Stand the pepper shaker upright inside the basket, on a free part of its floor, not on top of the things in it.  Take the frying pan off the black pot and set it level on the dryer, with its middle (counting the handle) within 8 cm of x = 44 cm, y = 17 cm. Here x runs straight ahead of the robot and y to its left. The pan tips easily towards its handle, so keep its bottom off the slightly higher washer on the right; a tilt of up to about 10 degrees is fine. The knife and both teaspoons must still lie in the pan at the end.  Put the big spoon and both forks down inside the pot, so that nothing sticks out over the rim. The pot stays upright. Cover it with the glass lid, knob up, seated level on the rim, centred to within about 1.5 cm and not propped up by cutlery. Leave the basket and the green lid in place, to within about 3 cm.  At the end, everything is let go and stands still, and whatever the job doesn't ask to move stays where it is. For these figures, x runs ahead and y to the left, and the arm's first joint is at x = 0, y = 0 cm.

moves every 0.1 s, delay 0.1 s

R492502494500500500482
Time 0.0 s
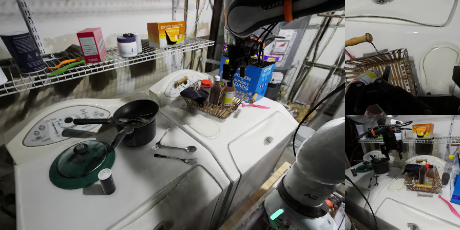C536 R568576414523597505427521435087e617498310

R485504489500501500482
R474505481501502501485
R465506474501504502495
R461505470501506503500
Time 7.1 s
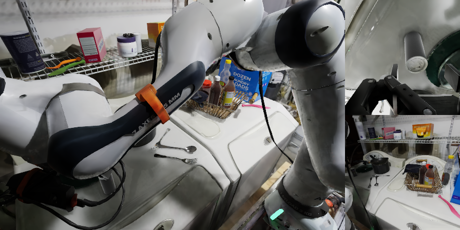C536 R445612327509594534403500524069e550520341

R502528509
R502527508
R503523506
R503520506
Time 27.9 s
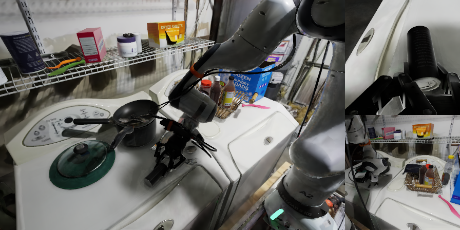C536 R489639349450557435421500562040e581505355

hold
hold
hold
hold
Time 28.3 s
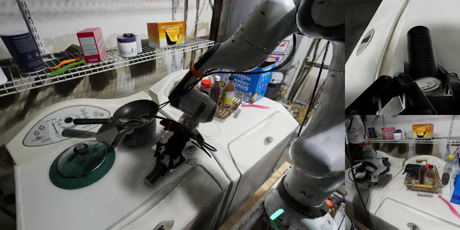C536 R489639349450557435422501562040e582505354

R501491500
R501481501
R504469505502499499490
R508458509504498498490
R515454516506496496490
R521454520508495495490
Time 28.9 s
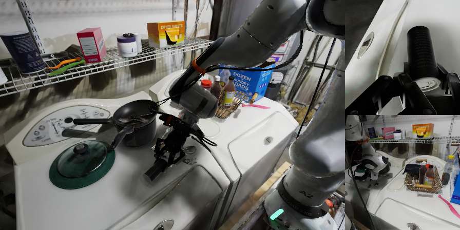C536 R489633351451559436422501562040e584502349

R525458524509495494490
R528462527510495493490
R530467529511495493490
R530470531511494493490
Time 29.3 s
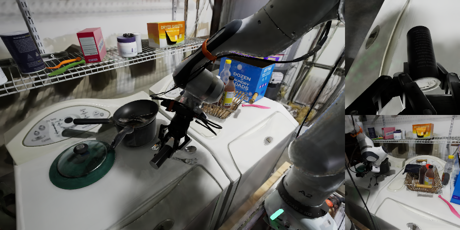C536 R495622358458568441419500558040e590498337

R529472532511494493490
R528473533511493493490
R526474535511493493490
R526475536511493493490
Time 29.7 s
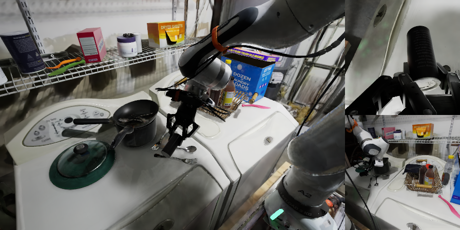C536 R504616368467579448416500554040e593497329

R525476536511493493490
R526477536511493493490
R526477536512493493490
R526477536512493493490
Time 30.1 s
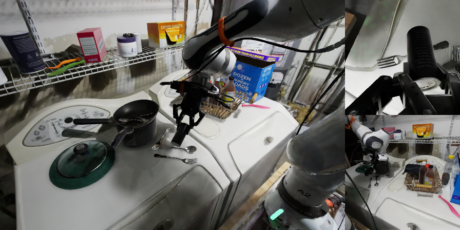C536 R512612379476587458413500549040e595497325

R526476536512493494490
R526476536512493494490
R527476537512493494490
R527477537512492494490
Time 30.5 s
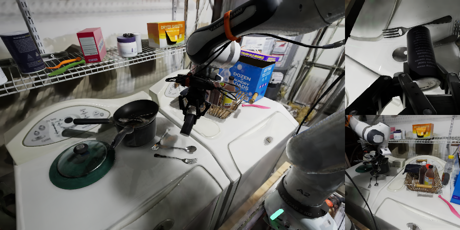C536 R520607390485594470410500544040e596497321

R527477537512492494490
R527478537512492495490
R527478537512491495490
R527478538513490496490
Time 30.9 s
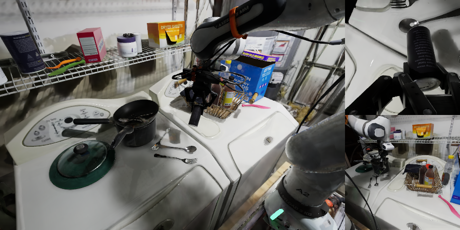C536 R529602400493598482408501540040e597497318

R527479540514490496490
R527480541514490496490
R527480541515490496490
R527481540515490496490
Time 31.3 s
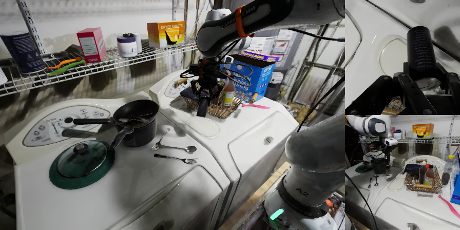C536 R537597411499600496406501534040e598497315

R528483540515490497490
R530485539515489496490
R532489539515489496490
R532492539515489496490
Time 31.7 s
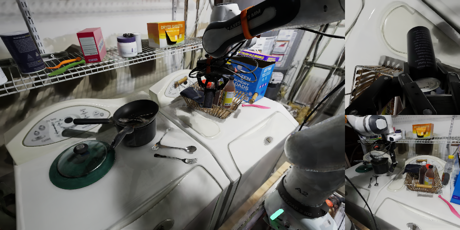C536 R545593422503599511404500528040e599497313

R532496538516489496490
R532498538516489496490
R532503537516489496490
R532506536516490496490
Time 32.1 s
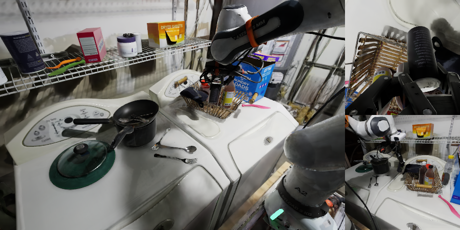C536 R553592434505596527402499522040e599498312

R532511535516490496490e494500504
R530515534515490496490
R528521532514490496490
R524527531513490496490
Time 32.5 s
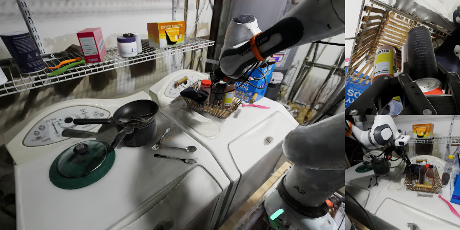C536 R563595444505590544401498516040e598497313

R519534528511491497490
R514538525508493498490
R507530518505495499490
R502528514503496500490
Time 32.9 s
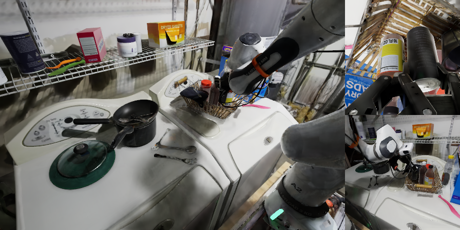C536 R570604451505584554400500509040e594497320

R499523512502496500490
R498522511502497500490
R498520510502497501490
R498513509
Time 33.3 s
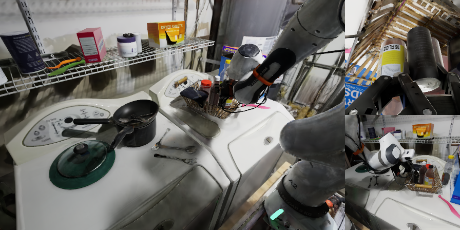C536 R571612453505582556400501507040e591497327

R497509509
R496506508
R495506508
R495506509
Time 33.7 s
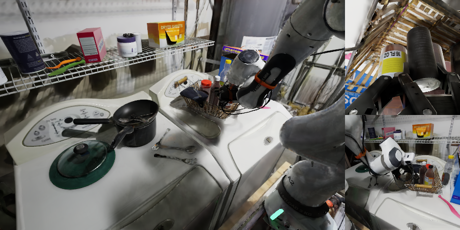C536 R572616453504582557400500507040e589498332

R495505509
R495504510
R494500511
R494497512
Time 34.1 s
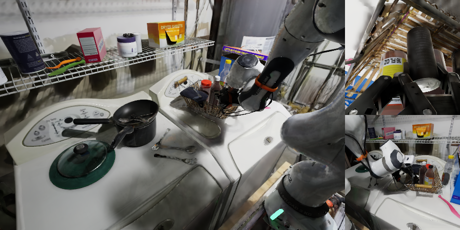C536 R572620452505583556400501507040e587499334

R494494512502498501490
R493492512502498501490
R493492511502498501490
R493491511502497501490
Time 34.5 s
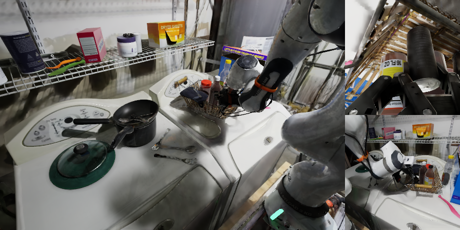C536 R572621452505583556400501507040e586499335

R495493509
R497496506
R498499503
hold
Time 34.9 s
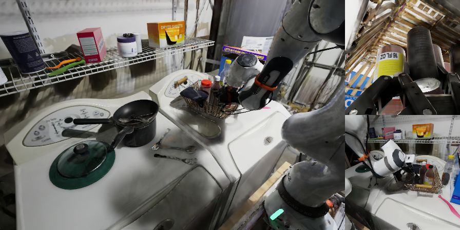C536 R571619455503582558400500506040e587499336

hold
hold
hold
R501503500
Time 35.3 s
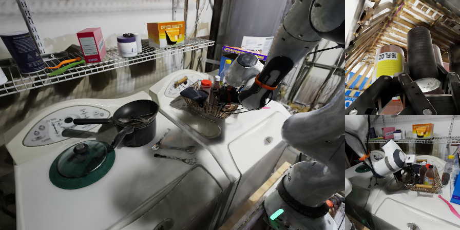C536 R570619455502582558400499505040e587499336

R501506500
R501507500
R502507500
R502507500
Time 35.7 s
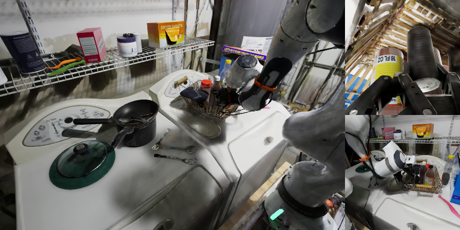C536 R570621455502582557400499504040e586499338

R502505500
R502504501
R503503501
R503503501501502498490
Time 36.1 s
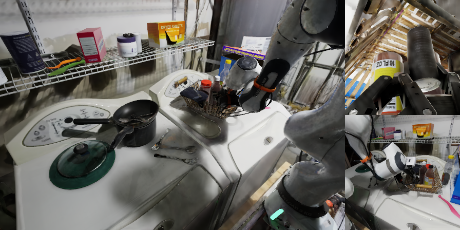C536 R570623455500583556400498503040e585500340

R504503501501502498490
R504503501502502498490
R504503501502502498490
R500500500500500500490
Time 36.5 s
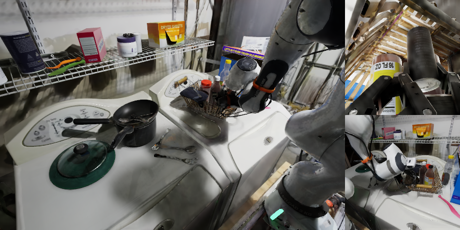C536 R569624455500583556400498503040e585500341

R500500500
hold
hold
hold
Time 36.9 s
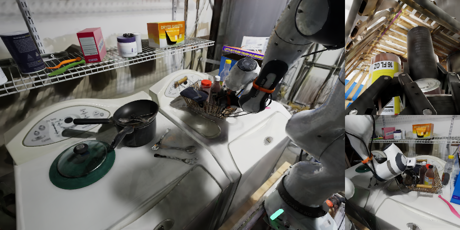C536 R569624455499582557400497502040e584500341

hold
R502500500
hold
hold
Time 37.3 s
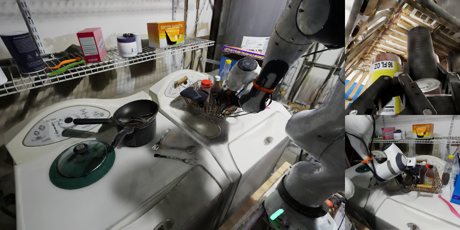C536 R569624455499582557400497503040e585500341

hold
hold
hold
hold
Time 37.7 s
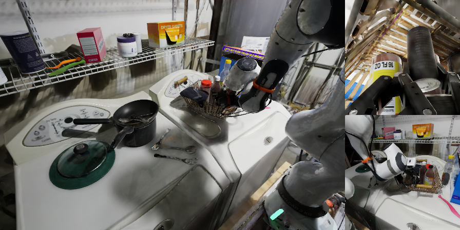C536 R569624455500583556400498503040e585500341

R500500500501500500515
R500500500501500500515
R500500500501500500515
R500500500501500500510
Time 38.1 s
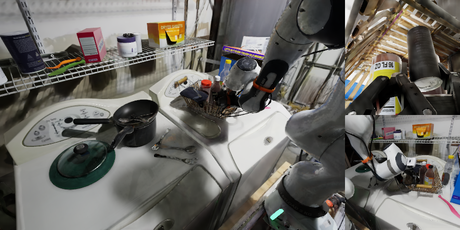C536 R569624455500583556400498503050e585500341

hold
hold
hold
hold
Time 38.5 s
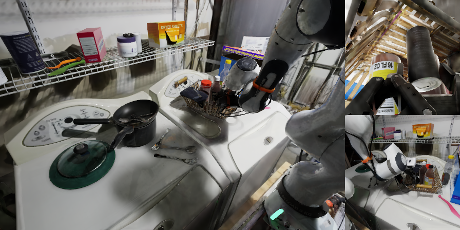C536 R569624455500583556400498503055e585500341

hold
hold
hold
R501501498
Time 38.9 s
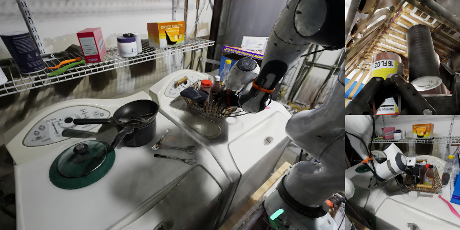C536 R569624455500582557400498503055e584500341

R501494493
R500486487
R498476480
R496472472497500500500e538488454
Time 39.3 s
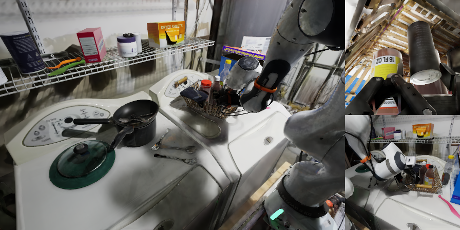C536 R570620455500581559400497503055e585500338

R491472465495500500500e541490447
R488472459493501500500e541493441
R481474453491501501500e540496440
R475477448489501501500e538499441
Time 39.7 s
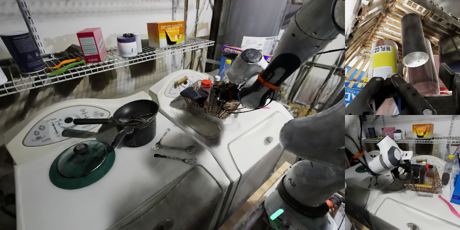C536 R567611451499580560400495505055e592497327

R469483446487501502500e534501448
R467490447487501502500
R470498452487502501500
R473505458486502500500
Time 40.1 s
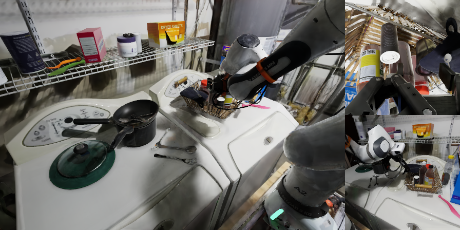C536 R555601440496583555401490508055e600497313

R473509462486502501500
R470509466486503502500
R466509467486503502500
R464509468486503502500
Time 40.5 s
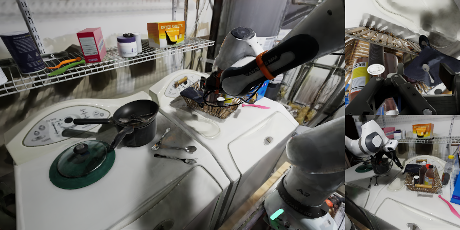C536 R545598431494587549402487511055e603498307

R462510467486504502500
R462510467485504502500
R462511467485504502500
R461512468485503502500
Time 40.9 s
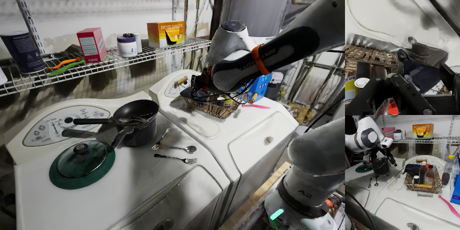C536 R534595424491589544403482516055e604498307

R460513468485503502500
R459515468485503502500
R459516468485503503500
R459516468484503503500
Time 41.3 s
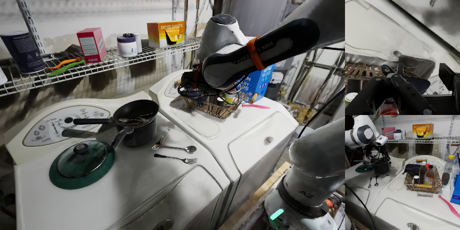C536 R522593417487591539405477521055e604498307

R459516467484503503500
R459515467484503502500
R458515467485503502500
R458516467485503502500
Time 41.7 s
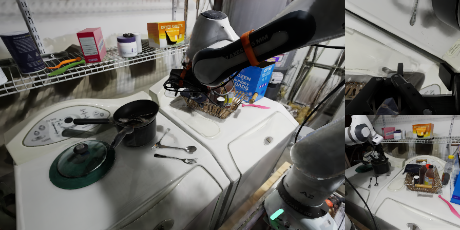C536 R510591409482593534408473527055e603498309

R458516466485504503500
R460517467485503503500
R471518474487502501500
R475519477487501500500
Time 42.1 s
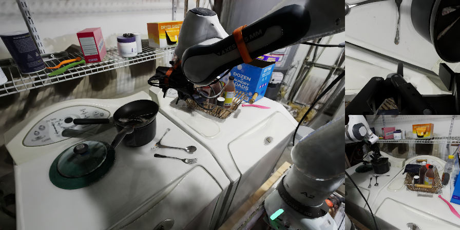C536 R498590402477593529411468533055e601497312

R478519479488501500500
R478519479488501500500
R480519480489501499500
R485519483490500498500
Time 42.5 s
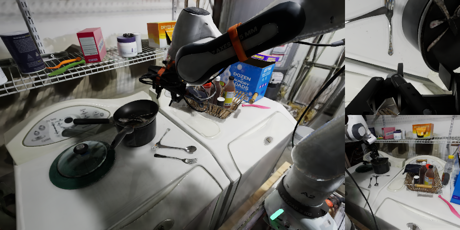C536 R491590399475593526413466536055e600497314

R487521485490500498500
R489522487490500498500
R490522487491499498500
R489523487491499498500
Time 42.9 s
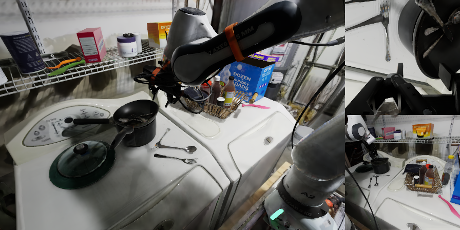C536 R488590397474593525414466538055e598497316

R489522487491499499500
R489522487491499499500
R491521489492499499500
R493520490492499498500
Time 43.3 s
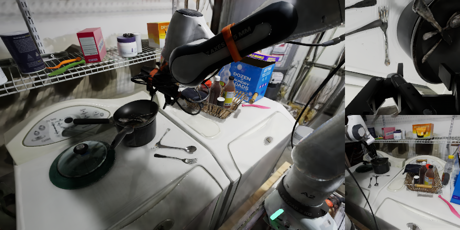C536 R486591395473593524415466539055e597497317

R494520491493499498500
R495519491493498498500
R496519492493498498500
R497519492493498498500
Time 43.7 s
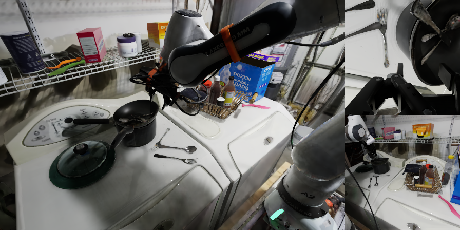C536 R485592395473594523415466540055e597497318

R497517493494498498500
R498512495495498498500
R500505497497498498500
R501500499
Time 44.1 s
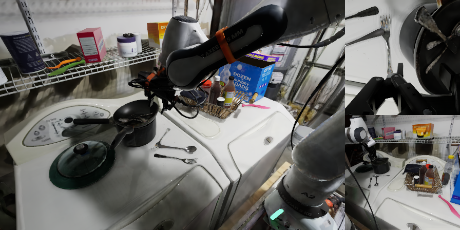C536 R484596393474595518414469541055e595497321

R503498500
R503497500
R503498499
R503499499
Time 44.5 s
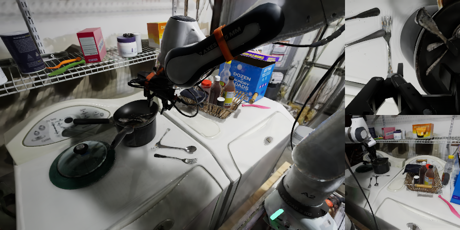C536 R484597393475595516413470540055e595497322

R503499500
R503499500
R503499500
R503499500
R502499500
R502499500
R502500500
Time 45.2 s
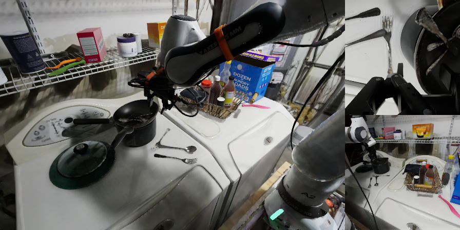C536 R484596393475595517413470540055e595497322

R502501500
R502501500
R502502500
R502501500
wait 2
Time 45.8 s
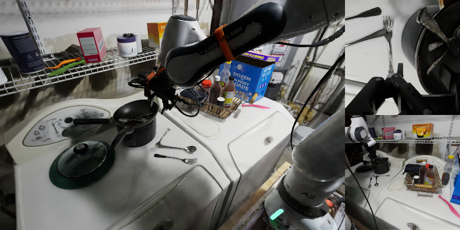C536 R485596393475595517413470540055e595497322

hold
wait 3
R496508502500501501474
R494515503501500501474
R491522505501500501477
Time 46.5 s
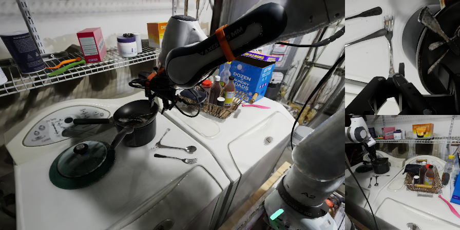C536 R485597393475595517413470540047e595497322

R489525506501500501487
R487525506
R487522506
R487519506
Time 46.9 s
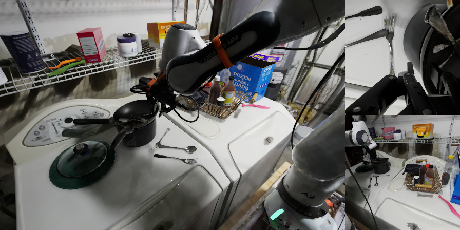C536 R485602393475595517413470539029e594497324

R488516505
R488514505
R489513505
R488513505
